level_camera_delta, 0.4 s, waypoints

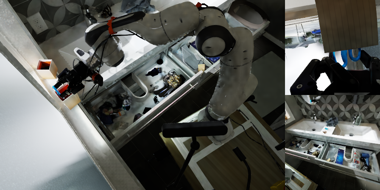R -357 730 390, -70 16 -70, 67 -18 -72, 62. Camera 972, 0 89 46, 100 -1 0

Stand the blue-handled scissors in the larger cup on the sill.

R500500500500500500526
